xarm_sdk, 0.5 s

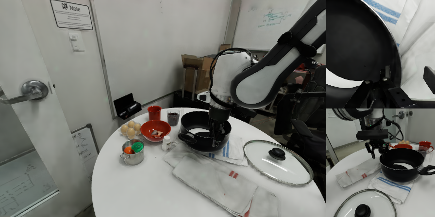R 603 -54 102, -2 2 -100, -55 84 2, 50. Camera 515 431 480, 51 -72 -46, -81 -58 1
arm.set_servo_cartesian([603.3, -53.5, 101.8, 178.6, -0.5, -146.6])
arm.set_gripper_position(510)

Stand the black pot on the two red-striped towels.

arm.set_servo_cartesian([609.7, -58.0, 90.0, 180.0, 0.0, -146.3])
arm.set_gripper_position(97)
